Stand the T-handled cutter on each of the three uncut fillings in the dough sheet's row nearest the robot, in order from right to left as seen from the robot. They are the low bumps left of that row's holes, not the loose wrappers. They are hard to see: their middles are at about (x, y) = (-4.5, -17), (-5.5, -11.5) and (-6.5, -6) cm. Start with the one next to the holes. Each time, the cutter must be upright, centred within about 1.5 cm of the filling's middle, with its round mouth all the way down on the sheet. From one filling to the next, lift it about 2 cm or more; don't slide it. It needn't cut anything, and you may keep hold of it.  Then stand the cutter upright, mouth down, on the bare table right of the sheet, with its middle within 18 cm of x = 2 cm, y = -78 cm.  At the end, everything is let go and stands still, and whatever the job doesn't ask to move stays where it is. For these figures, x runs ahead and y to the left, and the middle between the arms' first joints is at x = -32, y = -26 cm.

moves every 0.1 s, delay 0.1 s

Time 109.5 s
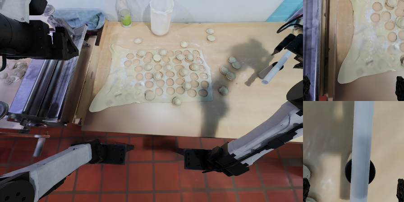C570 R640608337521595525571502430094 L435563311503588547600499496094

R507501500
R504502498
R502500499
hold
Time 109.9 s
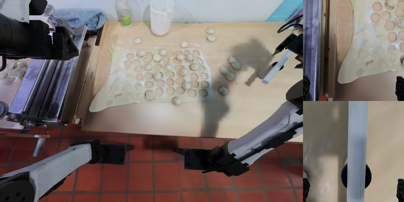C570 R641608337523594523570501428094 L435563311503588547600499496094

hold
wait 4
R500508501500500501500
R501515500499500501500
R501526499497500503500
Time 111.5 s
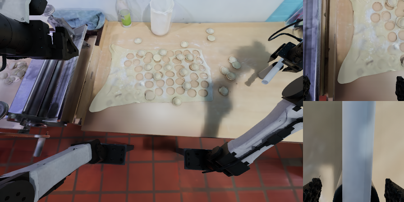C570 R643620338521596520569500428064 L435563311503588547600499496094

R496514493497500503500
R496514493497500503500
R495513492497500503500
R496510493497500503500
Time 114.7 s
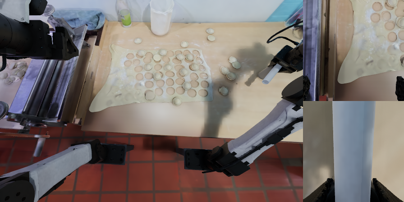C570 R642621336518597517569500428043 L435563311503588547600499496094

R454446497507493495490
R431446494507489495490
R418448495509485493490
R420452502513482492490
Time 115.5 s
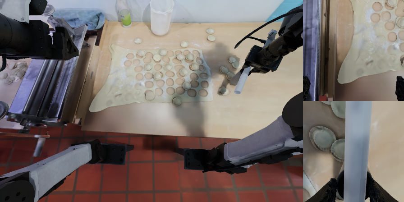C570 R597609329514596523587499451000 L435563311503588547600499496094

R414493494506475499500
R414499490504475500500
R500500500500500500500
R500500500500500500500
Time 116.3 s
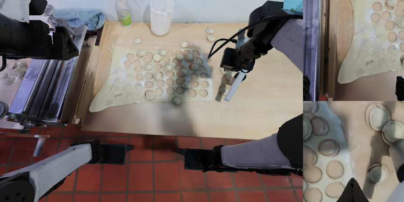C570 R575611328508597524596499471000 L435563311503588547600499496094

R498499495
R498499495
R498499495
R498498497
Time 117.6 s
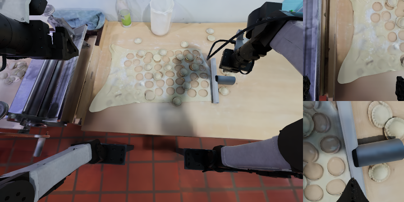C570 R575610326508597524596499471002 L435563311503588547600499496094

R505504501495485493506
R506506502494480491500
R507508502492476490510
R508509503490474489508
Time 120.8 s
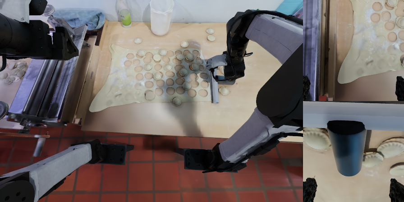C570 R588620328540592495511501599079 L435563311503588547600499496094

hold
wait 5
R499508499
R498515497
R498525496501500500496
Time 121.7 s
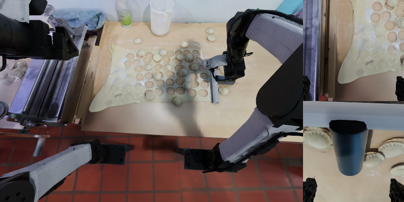C570 R588620328540592494511502599079 L435563311503588547600499496094

R497534495
R498534498501500500494
R498530503
R498525505503500500500
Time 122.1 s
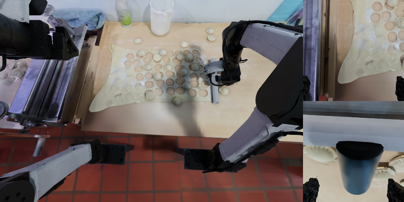C570 R587629326540591492511504599072 L435563311503588547600499496094

R498521503503500500500
R498515502503500500488
R497511501502500500488
R497509501502500500494
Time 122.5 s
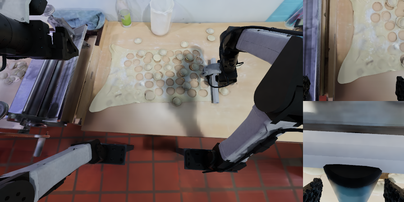C570 R588632326540591494511502599061 L435563311503588547600499496094

R497508499
R497508499
R497508498
R497506499501500501460
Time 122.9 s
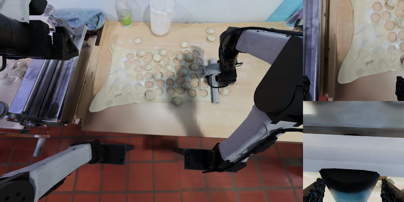C570 R587633326540591494510502599061 L435563311503588547600499496094

R498504500501500501460
R499502500501500501460
R499502500501500501460
R499502500501500501460
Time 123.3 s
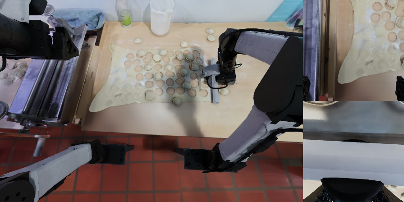C570 R587634326540591494510502599043 L435563311503588547600499496094

R499502500
R499502500
R499502500
R499502500
R499502500
R499502500
R499502500
R499502500
R501488503502500499490
R504475506504500497490
R504462505504500496490
R504450505504500496490
R505436504504500491490
R506425504504500486490
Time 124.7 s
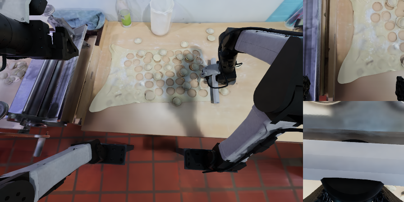C570 R587631327540591493510503599043 L435563311503588547600499496094

R507422501504501484490
R509422498504502483490
R514439495508507489490
R517455493512512495490
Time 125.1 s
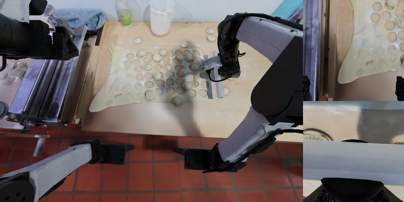C570 R586619329548588494509502600043 L435563311503588547600499496094

R519468493516516501490
R520476495520519506490
R520482498524522510490
R518484504528523512490
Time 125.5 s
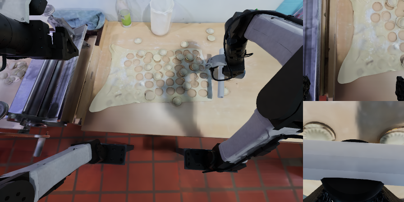C570 R590620325542591494524495597043 L435563311503588547600499496094

R516482510532524513490
R515480515535524514490
R516477519537525515490
R517474521539525516490
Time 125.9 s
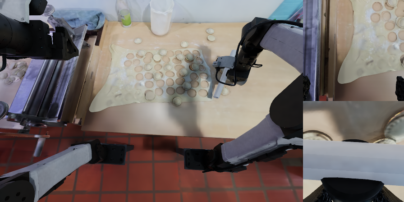C570 R594624323527596503548483586043 L435563311503588547600499496094

R518471524541525516490
R519467526542524517490
R520461528543523517490
R521456530545522516490
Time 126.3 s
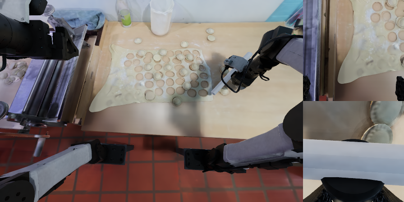C570 R599626322513597521573476564043 L435563311503588547600499496094

R521450529545521515490
R521445528546519515490
R521440527546516514490
R521437525547514513490
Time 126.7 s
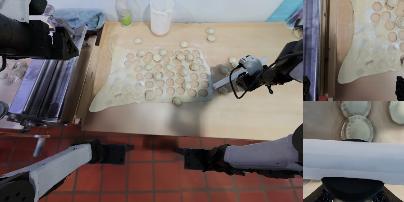C570 R603625320505590543590477538043 L435563311503588547600499496094

R520433522546512511490
R519430520545510509490
R517427517544507507490
R516426515543505505490
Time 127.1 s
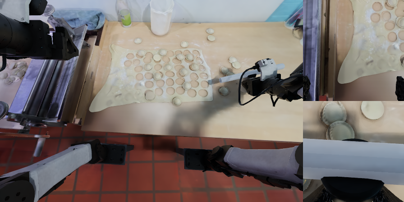C570 R607622318501577563598486515043 L435563311503588547600499496094

R513426512542503503490
R511426509540501502490
R509427507538499500490
R508427506536498498490
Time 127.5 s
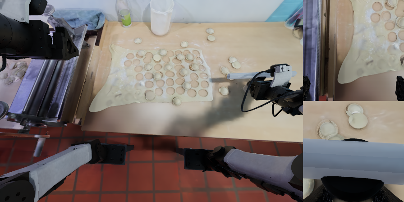C570 R609617314500563578600498502043 L435563311503588547600499496094

R507429505533497495490
R505431504531496494490
R504450506525495493490
R503468508520495492490
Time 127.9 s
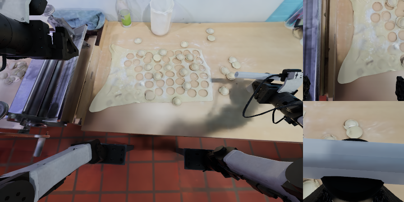C570 R610613311500551586600505497043 L435563311503588547600499496094

R503488509515495492490
R504503509513496493490
R506505509511497494490
R508499510511497493490
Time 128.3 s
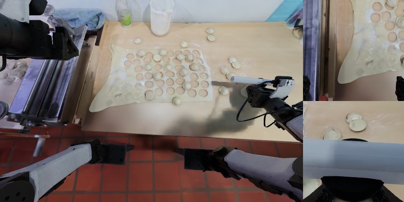C570 R606625309497552585599511496043 L435563311503588547600499496094

R513479513514497489490
R514473513513498489490
R511473510512498490490
R510473510511498491490
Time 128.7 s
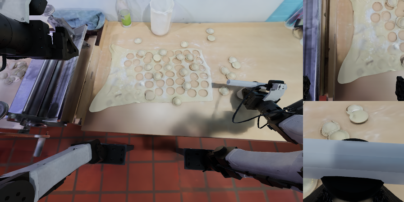C570 R607627310498550587600509497043 L435563311503588547600499496094

R510472510510498491490
R510472510510498492490
R510473510510497492490
R509474510510497492490
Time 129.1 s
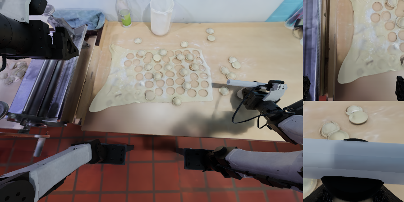C570 R607626310499549587600508497043 L435563311503588547600499496094

R508476509509497492490
R508479507507498493490
R507483506505499495490
R506487504503500496490
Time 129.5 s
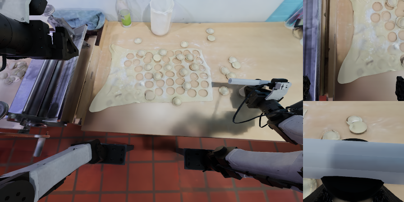C570 R609622312498543590600505500043 L435563311503588547600499496094

R504491503502500497490
R502495501
hold
hold
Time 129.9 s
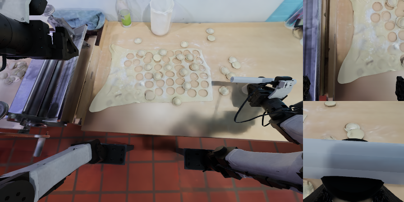C570 R609620313499541591600502500043 L435563311503588547600499496094

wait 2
R500504499
R500507499
R500509499
R500512499
R500516499
R499518498
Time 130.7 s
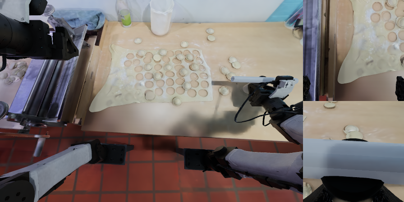C570 R610619314500540592600499500043 L435563311503588547600499496094

R497523497497501503490
R496524497497501503490
R496525496497501503490
R495527496497501504490
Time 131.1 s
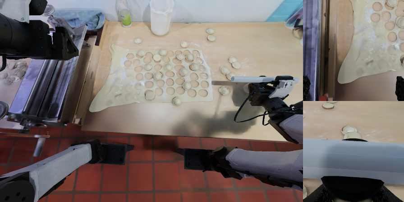C570 R611620314501539592600498500043 L435563311503588547600499496094

R493529495496501505490
R492528494496501505490
R491529493496501505490
R491530493496501505490
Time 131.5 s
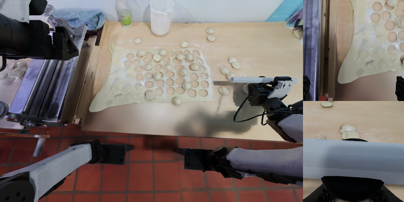C570 R612622315501538592600497500043 L435563311503588547600499496094

R491530493496501505490
R491531493496501505490
R491530493496501505490
R490529493496501505490
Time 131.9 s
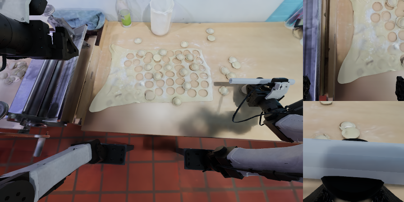C570 R612625315501538592600497500043 L435563311503588547600499496094

R490529493496501505490
R490529492496501505490
R490529492496501505490
R489527492496501506490
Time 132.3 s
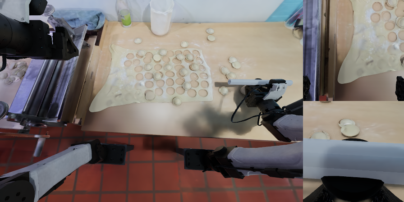C570 R612627315501538593600497500043 L435563311503588547600499496094

R489525492495501506490
R488525491495501507490
R488525491494501507490
R488525491494501507490
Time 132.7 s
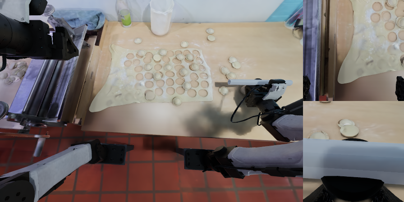C570 R613627315501537593600496500043 L435563311503588547600499496094

R488525491494501507490
R488525491494501507490
R489525491494501507490
R500500500500500500490
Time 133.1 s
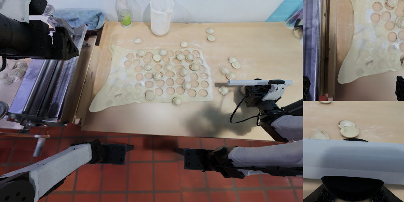C570 R612627315502535594600494501043 L435563311503588547600499496094

R500500500500500500490
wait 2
R497513494491503509490
R493525489482506518490
R493524489482506517540
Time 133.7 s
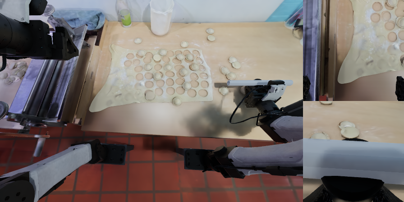C570 R612627315501536593600495501043 L435563311503588547600499496094

R493523489484505515540
R493521490487504511535
R498509496493503505500
R501503499495502501500
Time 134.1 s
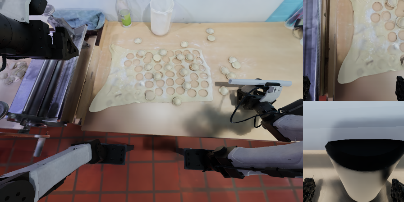C570 R610633312498547588600509497083 L435563311503588547600499496094

R503500500497502500500
R503498501
R504494502
R504489495
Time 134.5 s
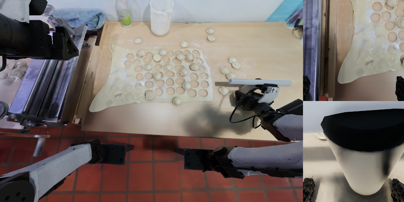C570 R609635311498550587599511495083 L435563311503588547600499496094

R504485487
R502481474
R500480463502498500500
R494475461502497502500
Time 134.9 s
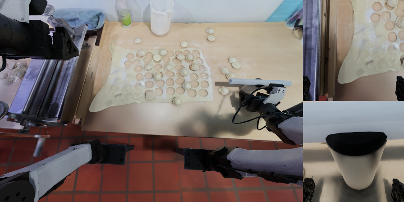C570 R613628306504549587599507492083 L435563311503588547600499496094

R487473463501496504500
R485473476497504508500
R488473487493513512500
R492478493488522515500
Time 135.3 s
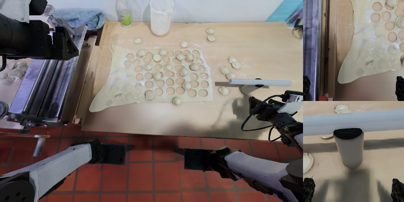C570 R611618296508551586599508486083 L435563311503588547600499496094

R497483494485528518500
R503488493483533519505
R506491490482536519505
R508492491481538518500
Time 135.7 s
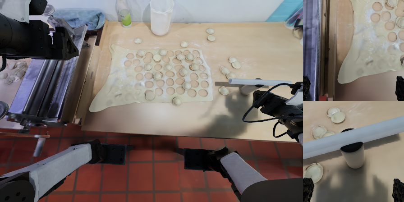C570 R609610297519564574591516462087 L435563311503588547600499496094

R508492492481539516500
R509493495481540514500
R510496497481541514500
R511503499481541514500
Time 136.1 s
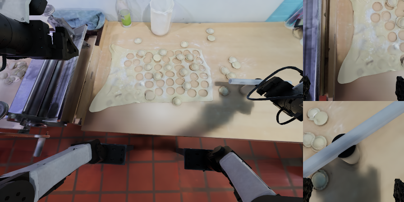C570 R609604300530578555573518434087 L435563311503588547600499496094

R511508499480542513500
R509509500480541512500
R509508501481541511500
R509506506483541510500
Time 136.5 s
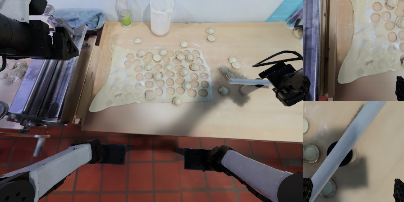C570 R611604305533590528545511411087 L435563311503588547600499496094

R508505509485540510500
R506510511487537509505
R504515509488534509505
R502519502492524506500
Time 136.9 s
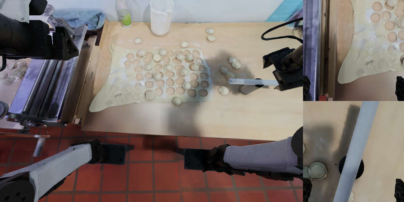C570 R613603314531595510513506401092 L435563311503588547600499496094

R501519498495516504500
R501515493496509502500
R502513494496506501500
R502513494496504501500
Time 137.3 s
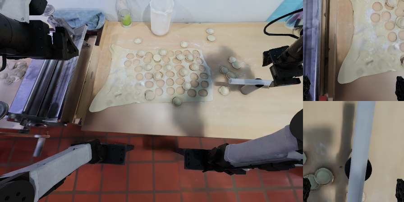C570 R613605315529595507502506400092 L435563311503588547600499496094

R502513494495503501500
R502513494495502500500
R502513494495502500500
R502513494495502500500
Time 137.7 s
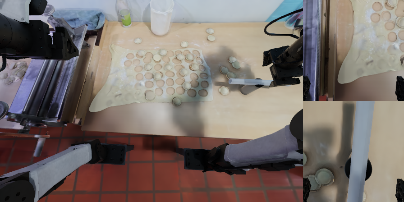C570 R613605315529595506501506400092 L435563311503588547600499496094

R501512494496502501500
R501508496497501501500
R501503498
R501500498
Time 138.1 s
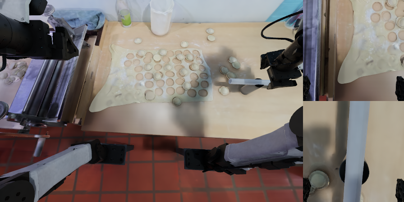C570 R613608314528596502500503400092 L435563311503588547600499496094

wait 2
R501508500499501500500
R502516500
R502526501498503501500
R503532503498504501500
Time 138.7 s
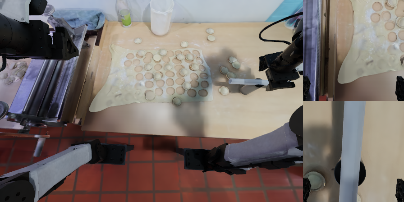C570 R612612312527596498499499400092 L435563311503588547600499496094

R505529507500504500500
R505526507501504500500
R505518507503503499481
R504513507503503499481
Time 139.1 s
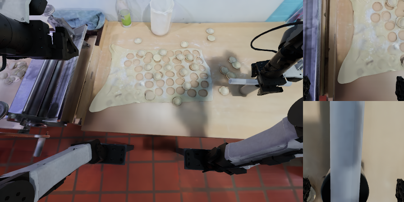C570 R613621312525597495495496400083 L435563311503588547600499496094

R504507507503502499480
R504504507503501499490
R503502506503500499495
R502501505
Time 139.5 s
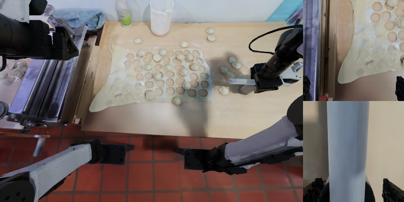C570 R613623313526597495494497400064 L435563311503588547600499496094

R502501505
R502500505
R501500504
R501500503
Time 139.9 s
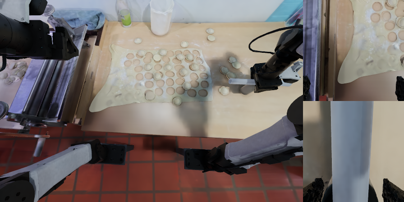C570 R614623313526596496494498400064 L435563311503588547600499496094

hold
hold
hold
R499500500500500500460
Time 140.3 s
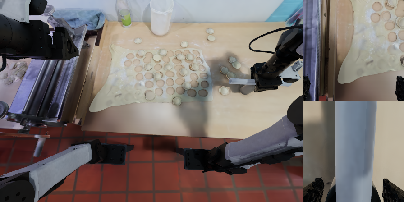C570 R614623314527596497494498400064 L435563311503588547600499496094

R499500500500500500460
R499500500500500500460
R499500499500500500460
R499500499500500500460
